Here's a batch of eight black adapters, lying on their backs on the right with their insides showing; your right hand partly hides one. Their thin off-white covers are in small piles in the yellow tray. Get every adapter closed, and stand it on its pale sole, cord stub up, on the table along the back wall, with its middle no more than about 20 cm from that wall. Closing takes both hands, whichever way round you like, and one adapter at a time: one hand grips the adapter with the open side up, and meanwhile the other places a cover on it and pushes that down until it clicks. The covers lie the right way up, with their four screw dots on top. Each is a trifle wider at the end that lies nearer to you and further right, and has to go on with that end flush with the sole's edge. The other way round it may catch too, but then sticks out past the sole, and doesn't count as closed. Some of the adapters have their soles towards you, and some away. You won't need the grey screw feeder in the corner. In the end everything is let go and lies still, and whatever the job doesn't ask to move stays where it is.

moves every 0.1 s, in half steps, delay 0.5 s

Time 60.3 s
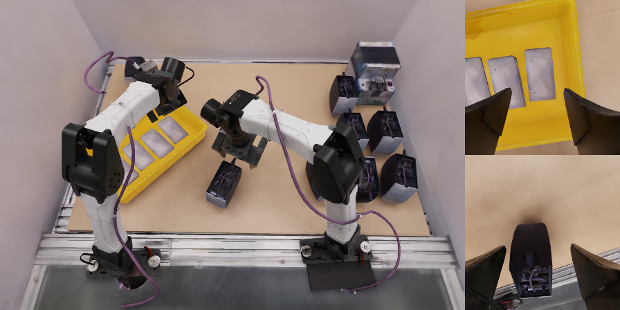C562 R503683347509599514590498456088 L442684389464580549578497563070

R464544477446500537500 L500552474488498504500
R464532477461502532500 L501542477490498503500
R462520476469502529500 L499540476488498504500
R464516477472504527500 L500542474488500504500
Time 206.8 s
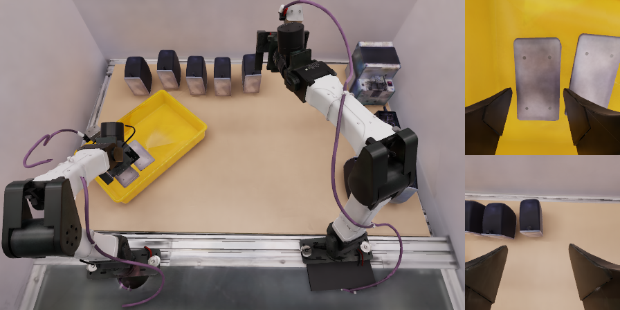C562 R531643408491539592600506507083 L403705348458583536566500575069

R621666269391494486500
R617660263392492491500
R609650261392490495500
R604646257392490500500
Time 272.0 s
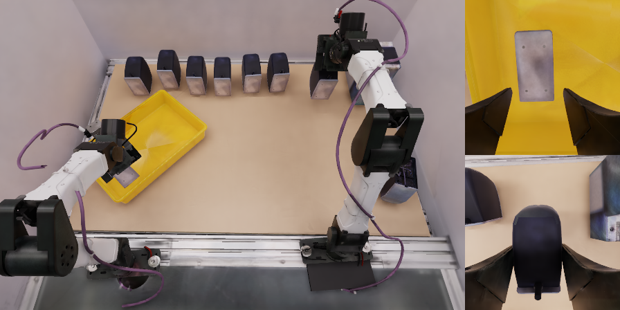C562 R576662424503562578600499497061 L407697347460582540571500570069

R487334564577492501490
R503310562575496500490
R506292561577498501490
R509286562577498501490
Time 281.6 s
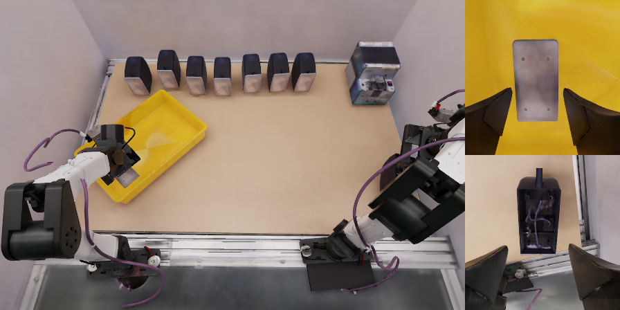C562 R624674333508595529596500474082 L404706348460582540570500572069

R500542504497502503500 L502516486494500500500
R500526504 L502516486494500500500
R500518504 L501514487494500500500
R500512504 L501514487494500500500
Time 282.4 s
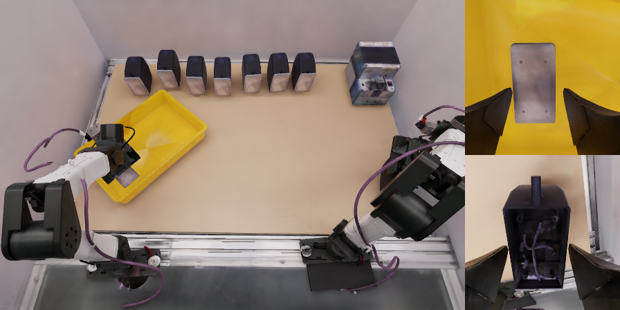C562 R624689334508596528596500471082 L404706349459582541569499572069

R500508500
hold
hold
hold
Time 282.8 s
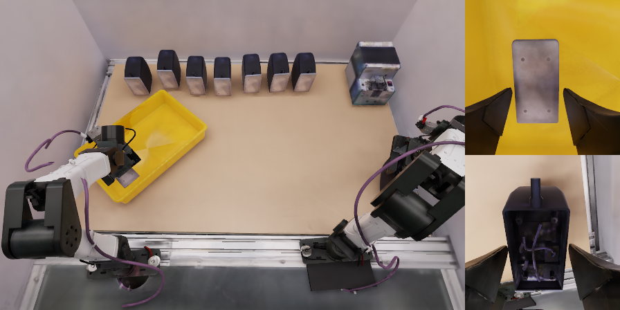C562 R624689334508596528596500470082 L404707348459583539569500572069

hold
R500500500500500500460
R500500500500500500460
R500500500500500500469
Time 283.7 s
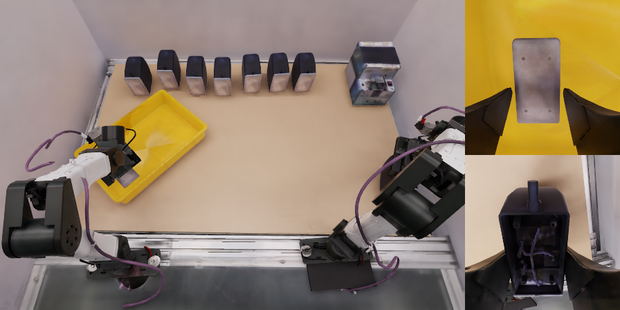C562 R625690334508596527595500470062 L404707348459583539569501572069

R493416508509504495490
R488378513512506492490
R458370518518510488490
R436370524525514480490
R395396520528518479490
R361426509526524484490
R342460497520528493490
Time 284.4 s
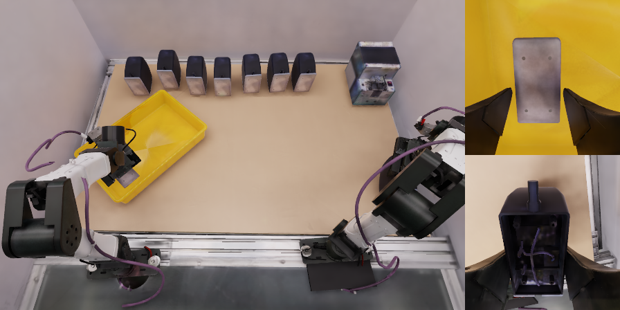C562 R622689333505597524595503469062 L404708348459583538569501572069

R339474493518532499490
R347472499520536497490
R354466508526538495490
R353464512529538497490
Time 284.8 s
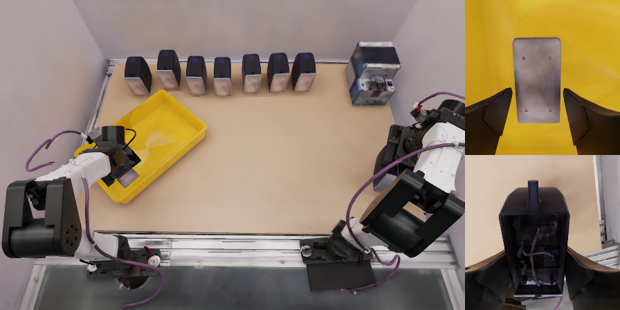C562 R608676337513594533594498467062 L404708348459583538569501572069

R353466512530540501490
R354468510527538502490
R353468512525538502490
R352460520525534502490
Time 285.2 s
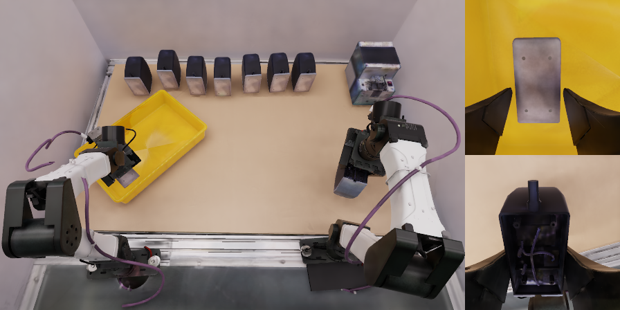C562 R581677334512594532594500466062 L404708348459583538569501572069

R347448527531532504490
R346444529531530504490
R348446523529526503490
R355454517524522499490
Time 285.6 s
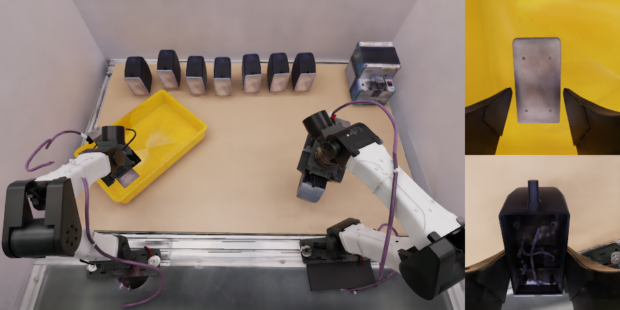C562 R551680329515594532593498464062 L404708348459583538569501572069

R364460512520520497490
R383468513519516497490
R400472513518512499490
R429478515516510498490
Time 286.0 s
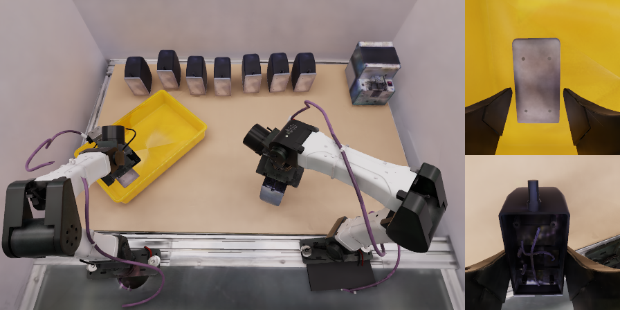C562 R527679329517592534591498459062 L404707348459583538569501572069

R451482515514506497490
R479480515513504494490
R498476514511502494490
R507464516512500496490
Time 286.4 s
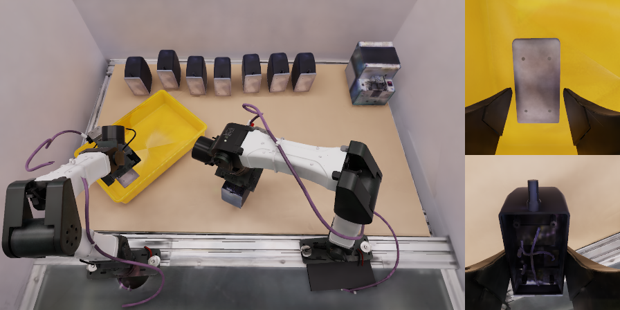C562 R499682327519592534589498454062 L404707348459583539569501572069

R510454519513500499490
R508448518513500499490
R508448518513500499490
R508448518513498499490
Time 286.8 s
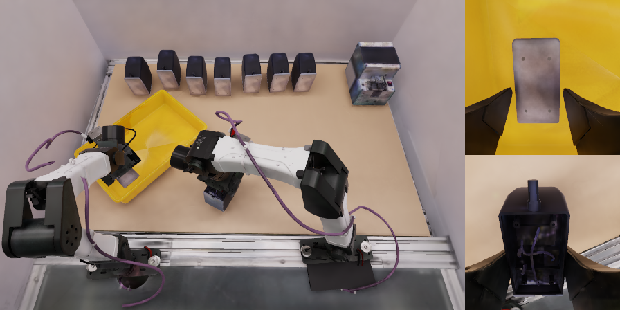C562 R491688327523592533588496452062 L404707348459583539569501572069

R510448517513498499490
R510454517513498499490
R512462513512498498490
R511472509509498499490
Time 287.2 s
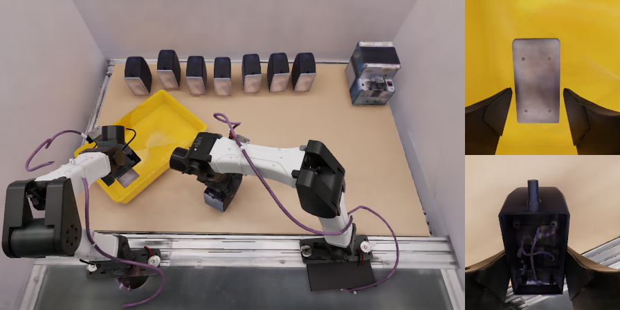C562 R491689327523592533587496451062 L404707348459583539569501572069

R509478504
R504482501
R500484500
R500492500
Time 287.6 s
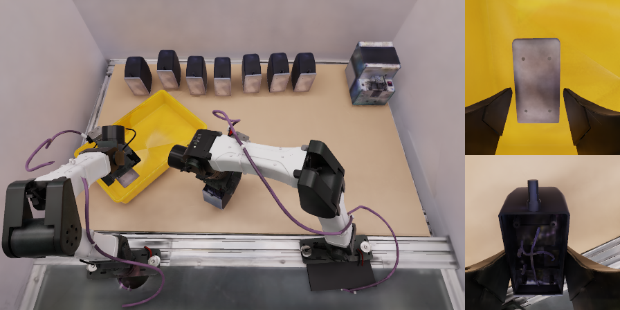C562 R491685328523590536587497451062 L404707348459583539569501572069

hold
R498506499
R498510499
R498508499
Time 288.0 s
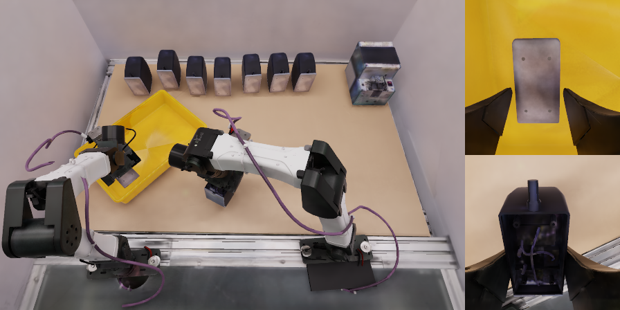C562 R493683329524589539588498452062 L404707348459583539569501572069

R495516502 L500500500500500500471
R490522503501500503490 L500500500500500500471
R490536504 L500500500500500500480
R490548503 L500500500500500500481
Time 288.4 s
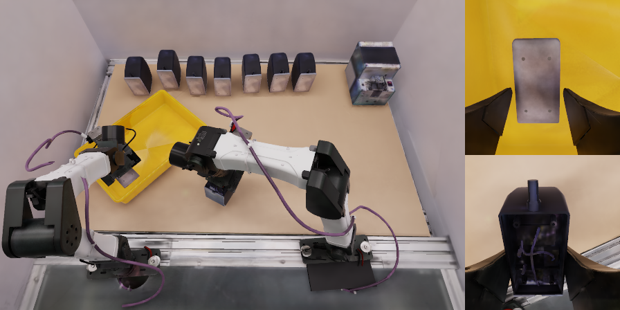C562 R493681329523589539588499452062 L404707348459583539569501572069

R495550502 L501500498500500500481
R497546501498500499490
R497538501 L500490500504500500490
R498530499 L499480502506500500490
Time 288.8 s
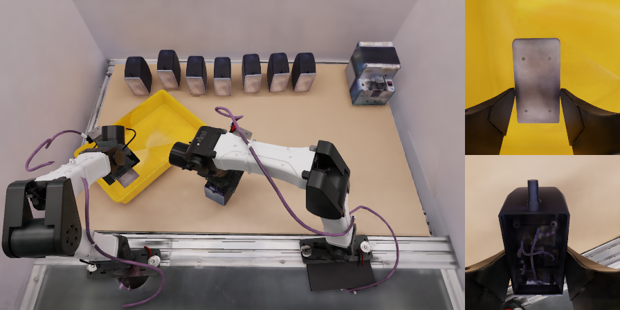C562 R492682329522589539588500452062 L404707348459583539569501572060

R500532496494500498490 L497456497510500502490
R502536490491500494490 L495432491514500503490
R503536488491500494528 L497398481509500510490
R503540486490500494528 L497378471501500513490
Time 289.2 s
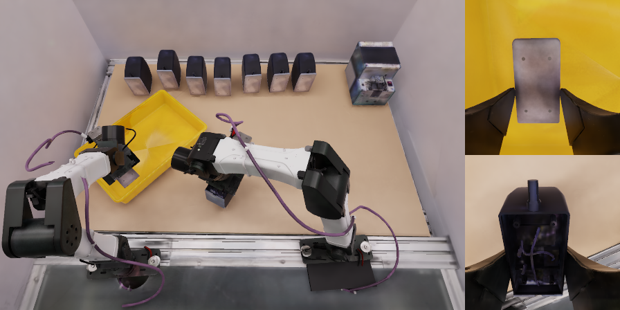C562 R493687329522589539588499452062 L404707348459583539569501572060

R502542486488500493524 L523376460492512514490
R501544481485500494500 L548388446484524513490
R502542484477498497500 L587420427482544508490
R503540488471494501500 L613442418481556503490
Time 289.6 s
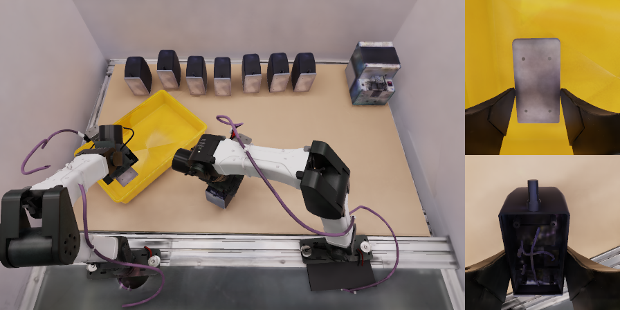C562 R493689329522589539588499452064 L403700347459580543569497572060

R512534503457494511500 L627458411485564500490
R517524516445494519500 L631460415487568501490
R525520529432494529500 L637462423490570498490
R524518531424492534500 L641464429494568500490
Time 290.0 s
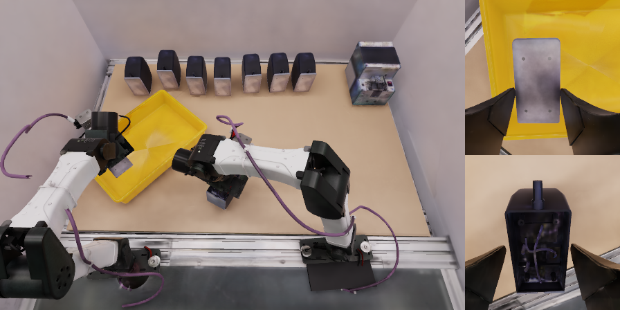C562 R493689329522589540588499452088 L410680346459577549576499565060

R515520528419490541500 L645476429497570497490
R504514527417490546500 L651482429501568496490
R495522524416490548500 L651492429504568495490
R493540517412490547500 L655496431504568495490
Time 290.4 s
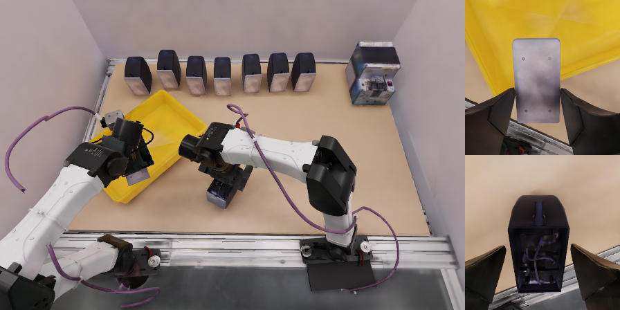C562 R497686335517595527588498452088 L432672335479579558595501533060

R491560501416492542500 L647498436506564496490
R486564492422494540500 L642496441507562494490
R483560484438496531500 L608494457506548496490
R482554486452498524500 L577494469503536497490
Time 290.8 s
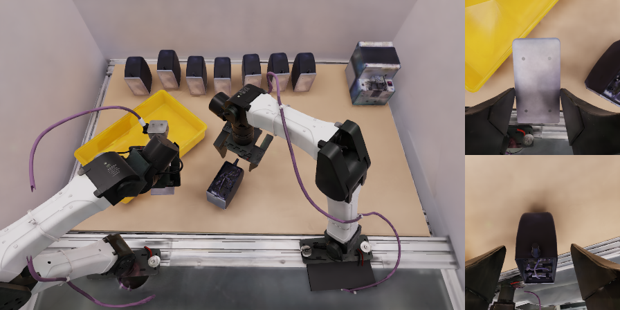C562 R502683345501600505587502451088 L454668326502579561600500496060

R481542484463500517500 L543494483501520496490
R481534484470502516500 L525494491500512496490
R483530484473504513500 L517496494500508496490
R484532485474506511500 L516496493500508496490
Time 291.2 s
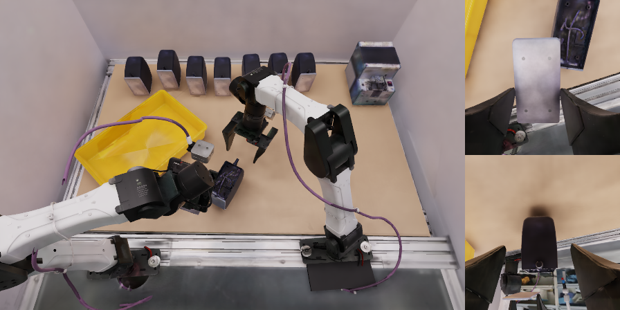C562 R505687351487596477588500452088 L475669315523579557592501462060

R484532487474506511500 L516496493500508496490
R484532487474506511500 L516496493500508496490
R486532488475504509500 L513498494499506497490
R487524488480504507500 L509498495
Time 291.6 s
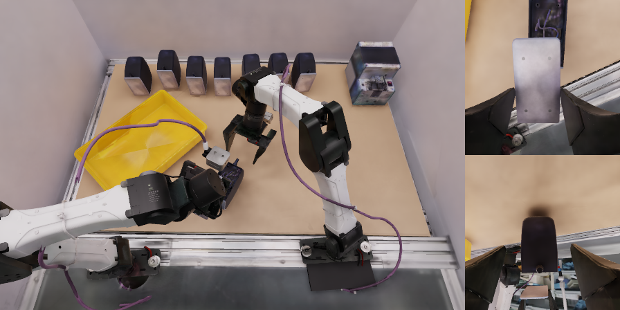C562 R505689351484594469589501454088 L481669313527578556589502454060

R487508488486502507500 L505498498
R489494491495502507500
R493492495
R497494497
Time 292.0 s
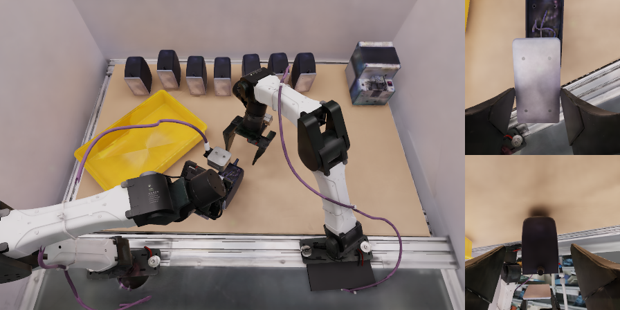C562 R504692350482592464588499453088 L482669312529578556588501452060

R501496498
hold
hold
hold
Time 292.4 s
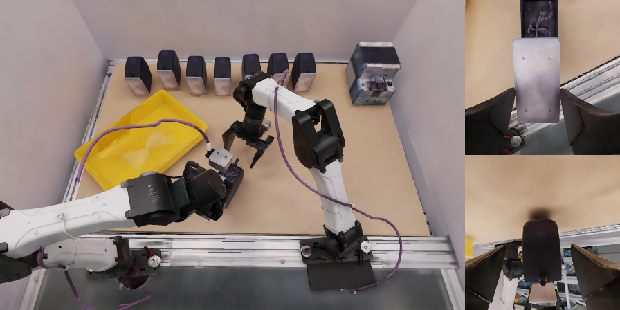C562 R503694349479589459588499452088 L483668312530578555587500451060

hold
hold
R499496502
R499494504
R499496504
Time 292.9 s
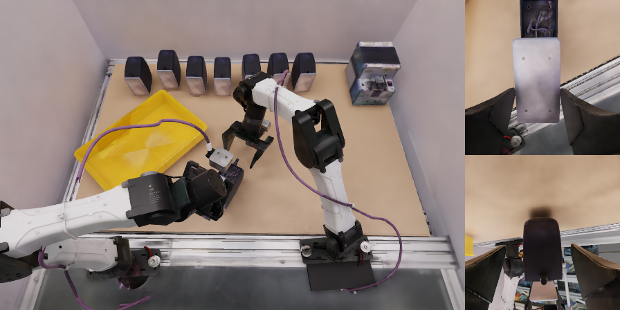C562 R503694349478588458588499452088 L483668312530578555587500451060

hold
hold
hold
hold
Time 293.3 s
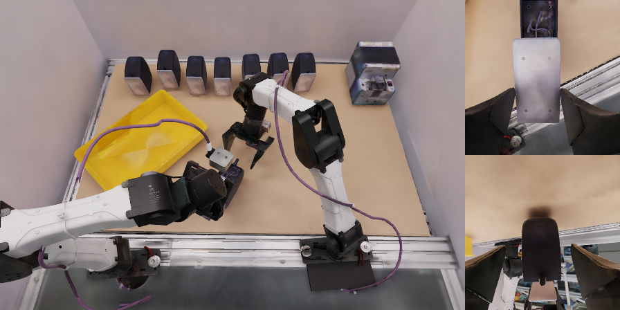C562 R503694349478588458588499452088 L483668312530578555587500451060

R496502500499500502500 L509502510501502498490
R491504496499502504500 L520502519501506496490
R486506486496502505500 L534506544501508496490
R481510477493502508500 L546508568501508496490
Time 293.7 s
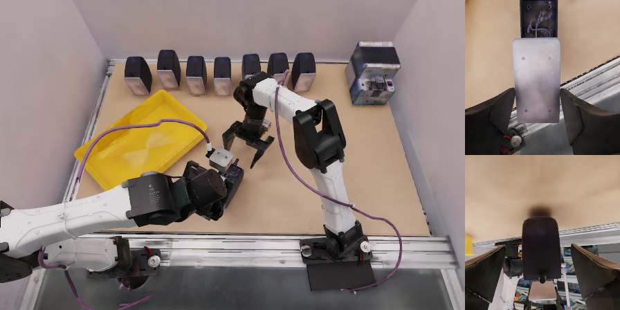C562 R503693349478589459588499452088 L483668312530578555587500451060

R479510468491502507500 L550512580503504497490
R472510463493502508500 L550516580503506497490
R472508463493502506492 L538520561503506497490
R473504465496502505492 L529520546501504496490
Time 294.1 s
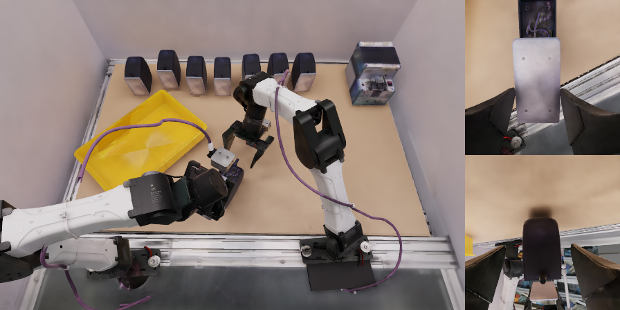C562 R503694349478589460588500452088 L484669313531578555587501450060

R478500474497502503493 L517514526
R485500479495504502500 L510510517501502496490
R489498485495504502500 L507504509
R492498488495504502500 L503506508
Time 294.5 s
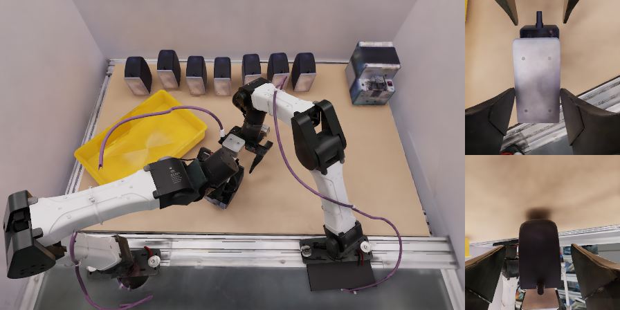C562 R501696344478587457588499453086 L490673325529579554587502451060

R493498491495504502500 L500506504
R492498493495502502500 L500506504
R491498490495502502500 L499506504
R491498490495502502500 L500506504
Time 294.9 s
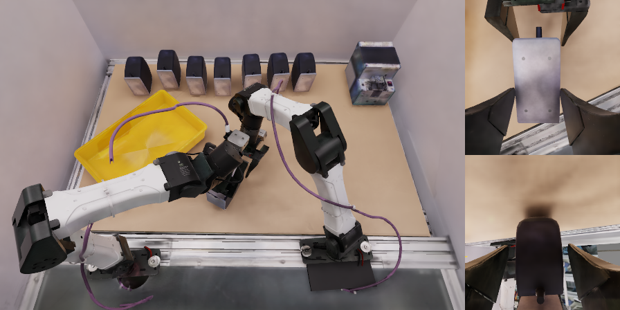C562 R500697341478587457588499453080 L492675328530578555587502450060

R492498493 L499506504
R496498494 L497506501
L496508499
L497508497
L495508496
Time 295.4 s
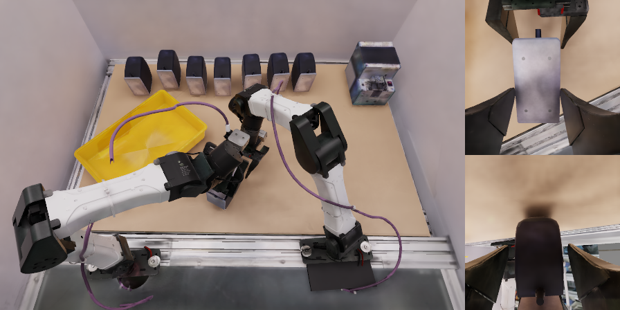C562 R500697341477587457588499452080 L492675329530578555587502450060

L494508498
L496506499
hold
hold
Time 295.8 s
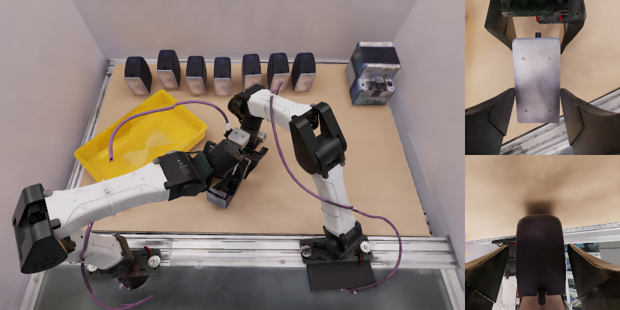C562 R499696341476586456588500452080 L492675329531577555586501450060

R501502498500500500461
R501502498500500500461
R500500500500500500473
R499500502500500500481
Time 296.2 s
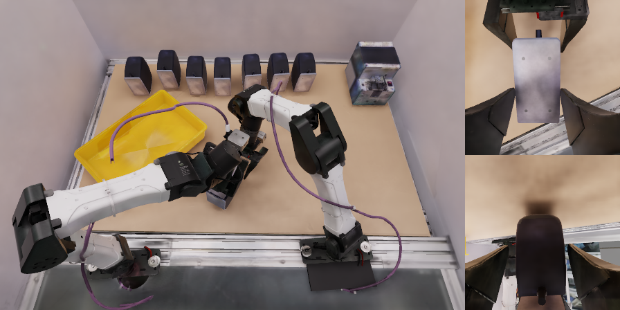C562 R499696340476586456588500452080 L492676329530578555586502450060

R499500502500500500481
R499500502500500500481
hold
hold
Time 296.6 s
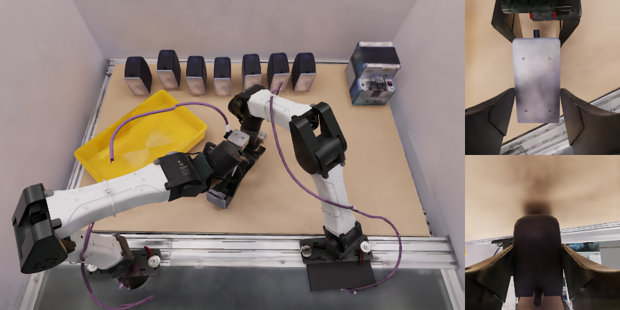C562 R499696340476586455588499452061 L492676329530578555586502450060

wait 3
L502502501
L502506501
L502510501
L500512500
L498514499
L498510499
L500506500
hold
hold
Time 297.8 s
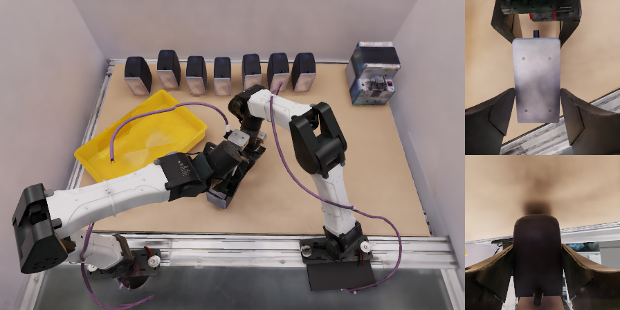C562 R499696340476586455588499452061 L492676329531578555586501450060

hold
hold
L499504502
L499504502
